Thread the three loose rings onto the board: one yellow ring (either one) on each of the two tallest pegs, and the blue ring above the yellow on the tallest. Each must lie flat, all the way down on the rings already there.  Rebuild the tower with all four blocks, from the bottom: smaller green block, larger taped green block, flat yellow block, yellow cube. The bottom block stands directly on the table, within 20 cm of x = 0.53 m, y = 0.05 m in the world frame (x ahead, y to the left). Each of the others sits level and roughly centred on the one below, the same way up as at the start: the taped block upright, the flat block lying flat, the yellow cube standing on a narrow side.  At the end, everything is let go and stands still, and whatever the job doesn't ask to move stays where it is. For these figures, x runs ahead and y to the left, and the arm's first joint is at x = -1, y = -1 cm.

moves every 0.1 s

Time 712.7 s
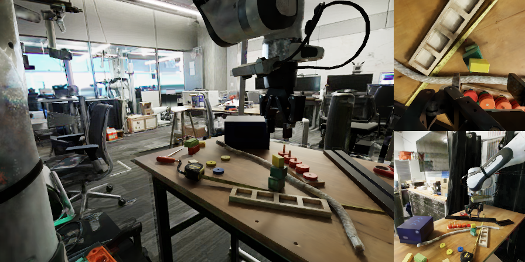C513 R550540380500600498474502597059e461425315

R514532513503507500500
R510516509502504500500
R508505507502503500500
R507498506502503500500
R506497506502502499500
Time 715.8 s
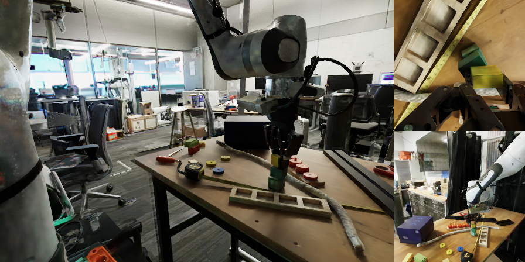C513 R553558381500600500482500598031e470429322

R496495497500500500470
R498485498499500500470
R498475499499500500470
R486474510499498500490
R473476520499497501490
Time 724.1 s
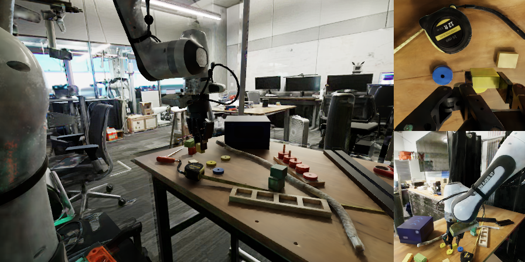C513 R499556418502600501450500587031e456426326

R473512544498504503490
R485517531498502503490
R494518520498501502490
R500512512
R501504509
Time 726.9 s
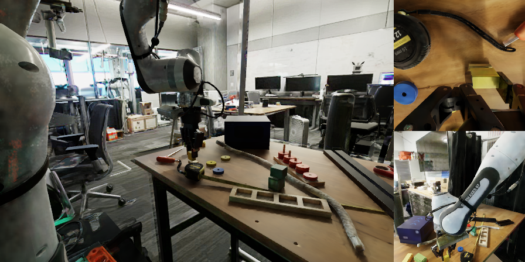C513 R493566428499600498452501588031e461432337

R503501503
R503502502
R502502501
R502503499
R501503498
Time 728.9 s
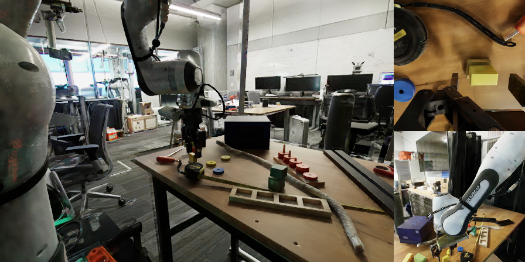C513 R495566429501600501452500588062e462432337

R508460487499498501500
R518456477498497501500
R537464459499493502500
R552474445499489502500
R561485435499487503500
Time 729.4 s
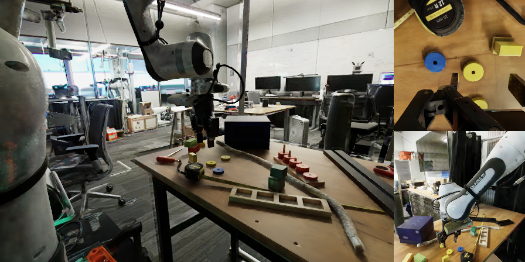C513 R508556420503600500448501586062e460428329

R562492430499485503500
R559495431499484503500
R556494434500484503500
R555494437501484503500
R556493439501485503500
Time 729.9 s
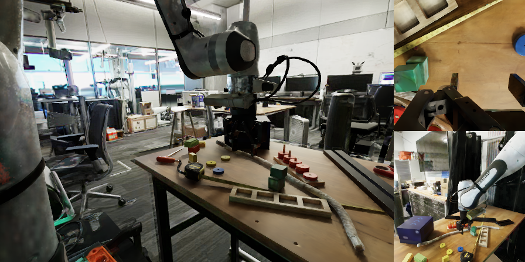C513 R533556397502600498436503577062e463427323

R549493446501487503500
R543493454502490503500
R531492470502493503500
R522493482502495503500
R511494494502496503500
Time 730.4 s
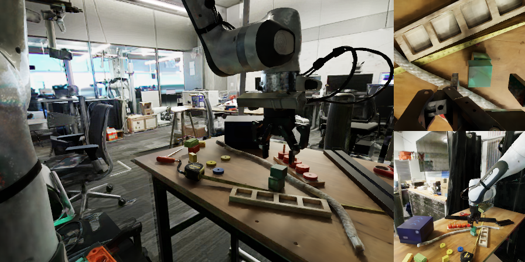C513 R551555378503600498430503571062e467427319

R503496501501496503500
R499497504501496503500
R498498504501497504500
R498498504501497504500
R498498504501497504500
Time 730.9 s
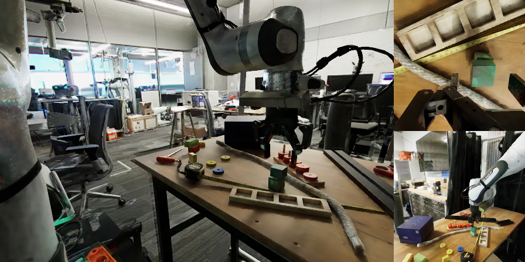C513 R551554377502600499429502570062e467427319

R499498504501498503500
R500498503
R500499502
hold
hold
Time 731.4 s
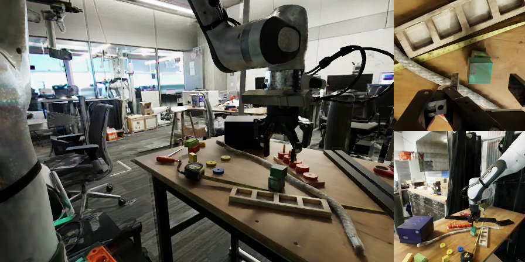C513 R551554378499600499428500569062e468428319

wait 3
R502509501
R504518503
R504525504
R505528505
R505522504
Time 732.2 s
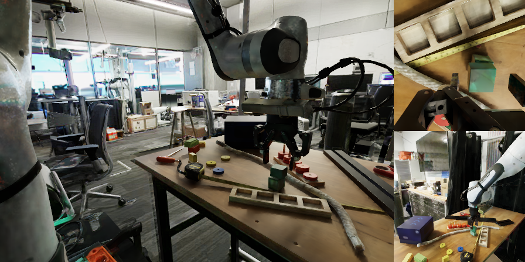C513 R551560379498600498428500569062e470429321

R504515503
R504507503
R504502503
R504500502
R503500502
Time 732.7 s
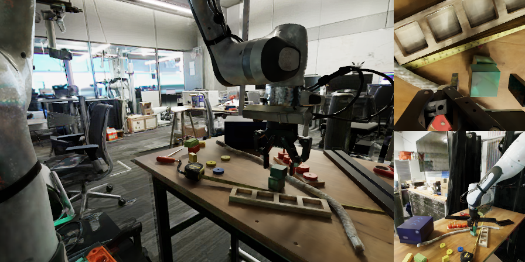C513 R551563379498600499428500569062e472430322

R502500501501501498460
R500501500501501499460
R498501499500501499460
R497501498500501500460
R496501498500501500460
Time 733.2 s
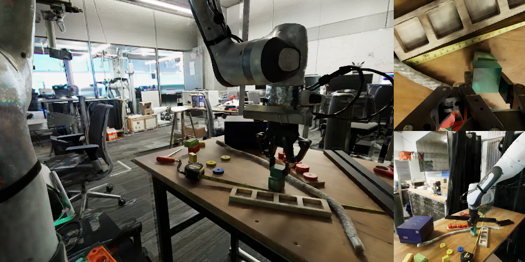C513 R552563380500600500428500569033e472430322

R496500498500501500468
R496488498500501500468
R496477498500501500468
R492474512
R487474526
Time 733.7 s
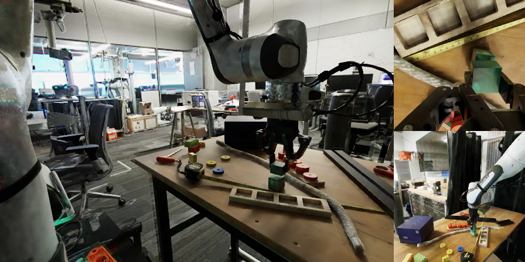C513 R552560381500600501428500569032e471430322

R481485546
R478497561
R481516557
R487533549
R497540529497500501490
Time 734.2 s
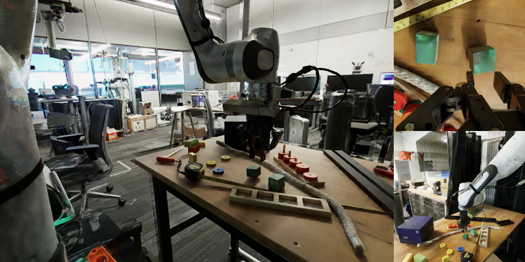C513 R543560398499600502428498569028e471431327

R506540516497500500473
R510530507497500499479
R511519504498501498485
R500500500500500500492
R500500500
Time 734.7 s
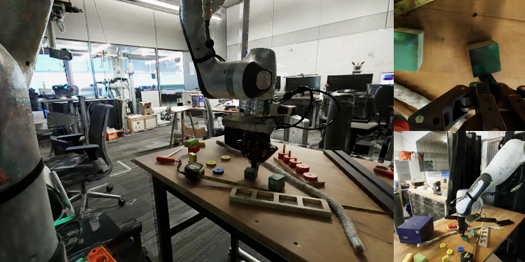C513 R542571402498600501428498569000e476436332

R500495500
R500496500
R500496499
R500496499
R501491500
R502487502
R502473502
R502460501
R496461494499493500500
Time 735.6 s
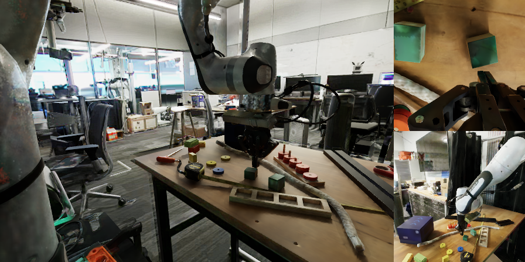C513 R543566403500600503428498569000e475435331

R489466487498487500500
R484480481497481500540
R480493476497478500540
R483502477497482500540
R488505481497486500540
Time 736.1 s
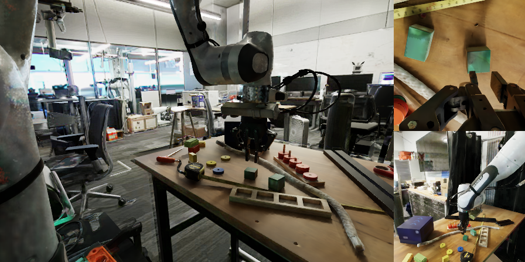C513 R539562400499600501417498556020e471431327

R494502487498491499537
R498499492499494498529
R500496494499496498520
R501495495499496498512
R501495495499496498500
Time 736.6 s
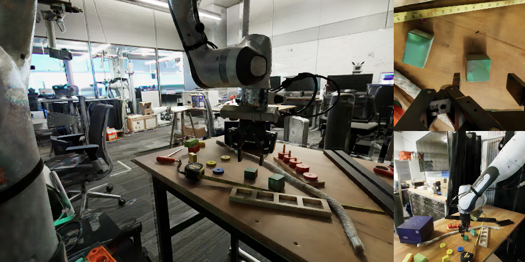C513 R538564398499600501414499552057e470431327

R501495495499497499500
R501495495
R500496496
R499498497
R499499498
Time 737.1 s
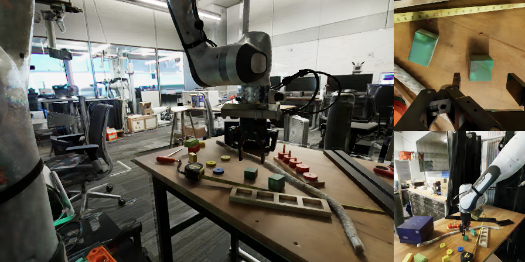C513 R538562397500600500413500550057e470430326

hold
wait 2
R501510502
R502520504500501500500
R502527504
R504532505
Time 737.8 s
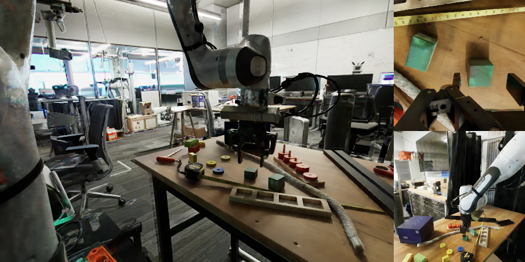C513 R537564396499600499413500549057e470431326

R504528506
R505522506
R505515506
R506510506501503499500
R506507505501503499500
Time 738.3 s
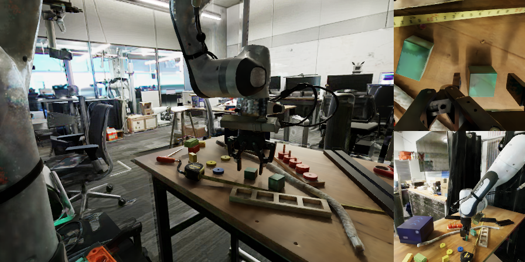C513 R537570396499600499413499549057e473433329

R505506505501503499500
R505506505501503499460
R505506505501503499460
R505506505501503499460
R505506504501503499460
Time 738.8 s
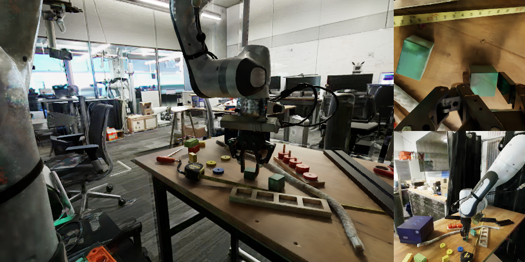C513 R537570396499600499413499549034e473433329

R504505504501503499464
R503505503500502499469
R503494503500502499469
R502482502500501499469
R514481512
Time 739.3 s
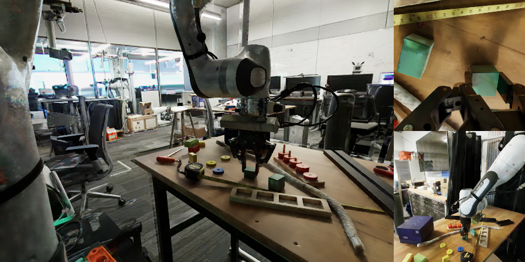C513 R538569397500600500414500551032e473433329

R526481521
R523494519
R518510514
R510519508
R505520504
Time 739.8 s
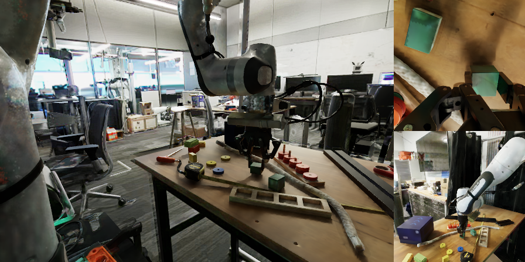C513 R544569401500600501414500551032e476435331

R504513504
R503508504
R503508503
R503508503
R503508503
R502508503
R502508503
R502508503
R503508503
R503508503
R502510503
R502512503
R502512503499500500530
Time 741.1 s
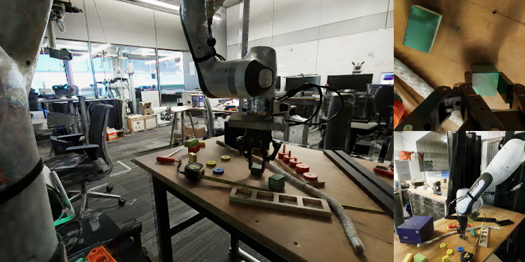C513 R544570402500600501414500551032e477436332

R502512503499500500530
R503511503499500500530
R503507503499500500522
R504492503499500500513
R503480504499500500505
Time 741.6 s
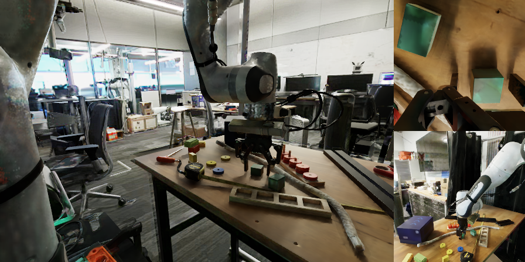C513 R545573402500600501414500551061e478437333

R502469503
R499461500
R499452490499505500500
R499447480499510501500
R503454459499519501492
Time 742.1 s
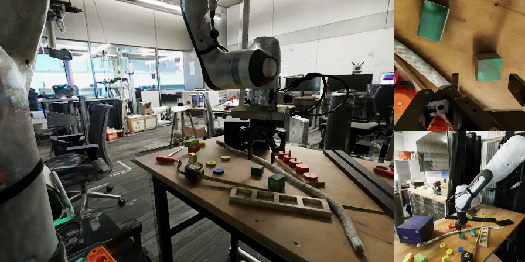C513 R548563401501600500417501556060e475435330

R506463442499526502492
R504481437500525502494
R501494439501522502500
R494504457501515502500
R491509475502509502500
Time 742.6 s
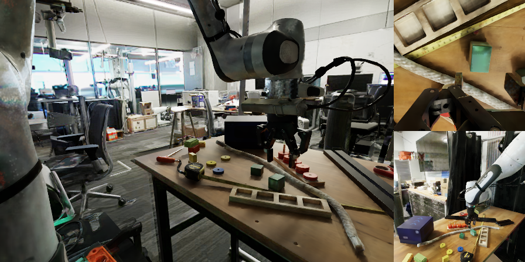C513 R554560382501600498434502575053e472430323

R489505490502505502500
R489500497502503501500
R491496500
R492495501
R492495501
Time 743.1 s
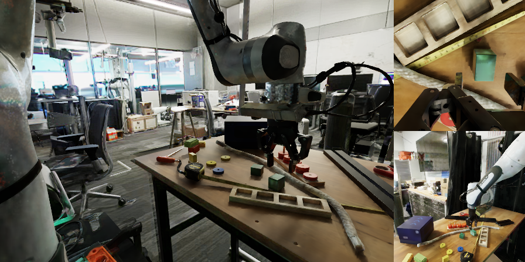C513 R553561380501600498436502577053e472430323

R492495500
R492495500
R493494500
R495495500
R497496500
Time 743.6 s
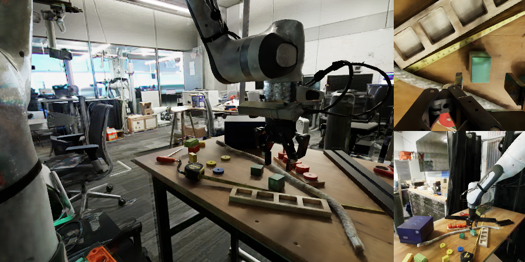C513 R551560380500600500437500578053e471430322

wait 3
R501502500
R501502500
R501502501
R501502501
R501502501
R501502501
R502502500
R502502500
R502502500
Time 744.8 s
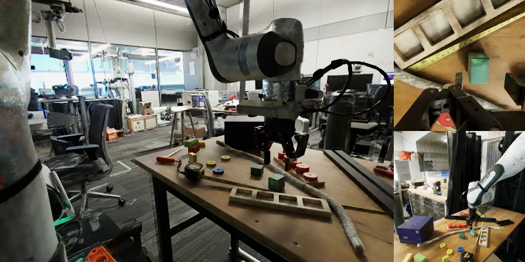C513 R551560380500600500437500578053e470429321

R502501500
R502501501
R502500501
R502500501
R502499501
R502499501
R504510502
R506521503
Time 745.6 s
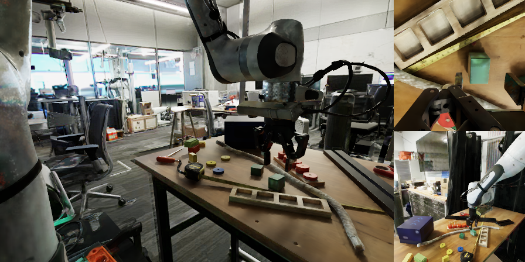C513 R551561380500600500437500578053e471430322

R506529503500501500500
R505532502
R503525502
R502516501
R502507501
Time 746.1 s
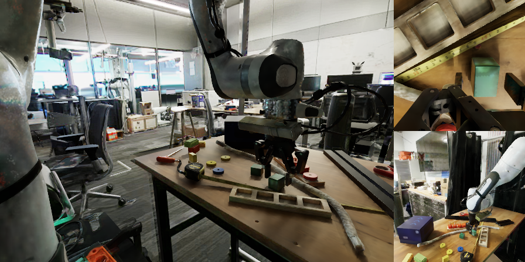C513 R552570381500600500437500578053e476433325

hold
R501498500
R500498500
R499499499500501500460
R499499499500501500460
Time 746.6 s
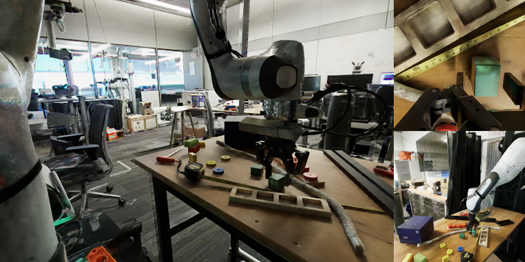C513 R552571381500600500437500578045e476433326

R498498499500501500460
R498498499500501500460
R498498499500501500468
R498498499500501500476
R498491499500501500476
R498483499500501500476
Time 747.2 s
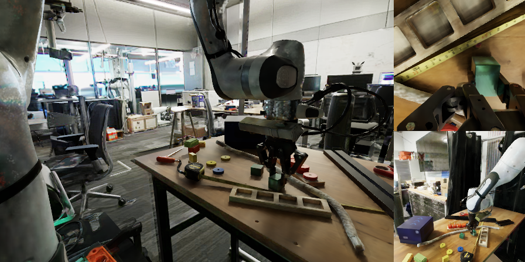C513 R552570381500600500437500578025e476433325

R498474498
R497467498
R493464506499495501490
R490463515499489501490
R484472532499480501490
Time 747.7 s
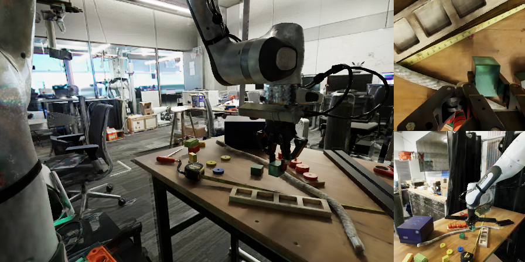C513 R552560384501600501434500575025e472431323

R481481544499473501490
R481490547498473501490
R483496544498475501490
R490501534497483500490
R496504524497489500490
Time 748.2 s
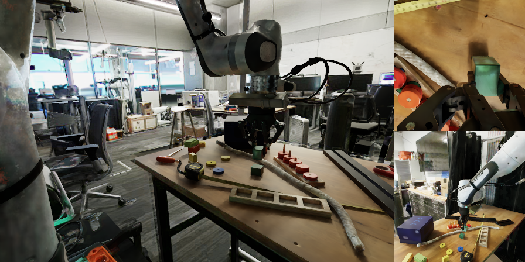C513 R544556400500600503417499555025e470431326

R501505513497493500490
R503504505497495500490
R504503500497496500490
R503502499497497500490
R503501498497497500490
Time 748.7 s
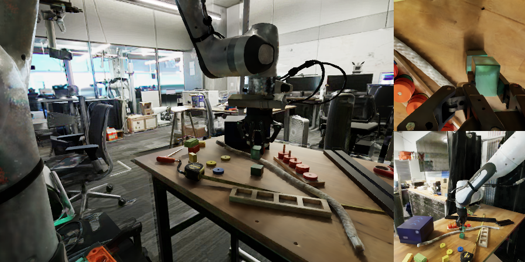C513 R544556403500600502415499553025e471432328

R503501498497497500490
R502501499497498500490
R502502500
hold
hold
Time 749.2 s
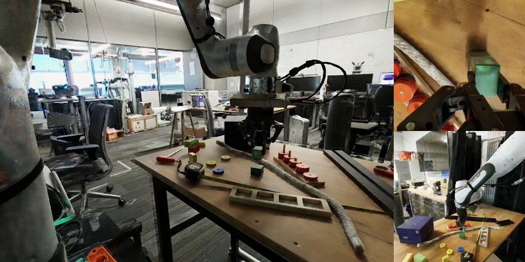C513 R545557402500600500414500551025e472432328

hold
hold
hold
hold
hold
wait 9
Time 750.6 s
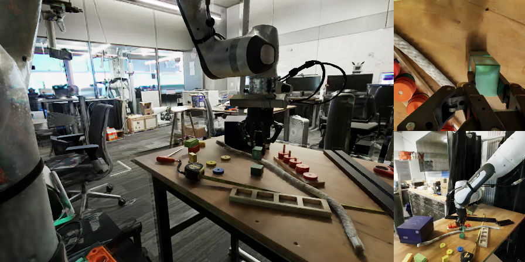C513 R545557403500600499414500551025e473433329

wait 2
R501507500
R502516501
R501519501500501500490
R501521501
R502517502
R503513503
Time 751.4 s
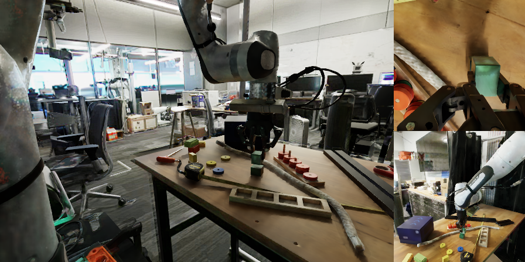C513 R545561402499600498415500552025e474434330

R503509503
R502507503
R502507503
R502507503
R501507501
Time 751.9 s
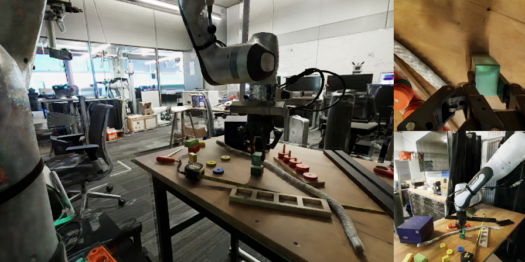C513 R545562403499600499415500552025e474434330

R500506500
R500504499
R499502499
hold
R500500499
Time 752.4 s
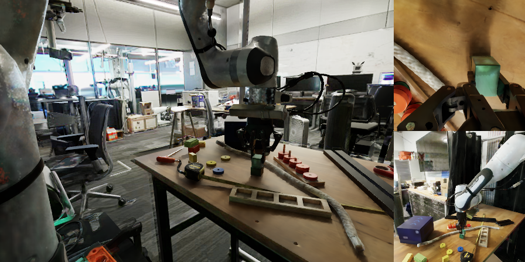C513 R545564403500600499415500552025e475434331

R500501499
R500502500
R500503500
R500504500
R500503500500500500532
R500502500500500500532
R500500500500500500532
R500499500500500500524
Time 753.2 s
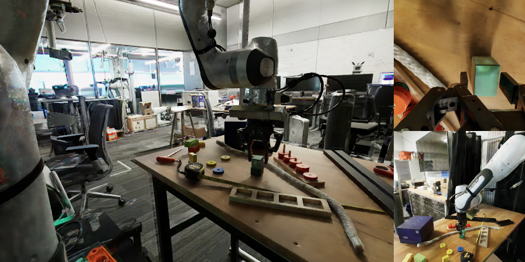C513 R545564402500600500415500552046e475434331

R500490500500500500515
R500481500500500500507
R500469500
R499460499
R485460505499494501500
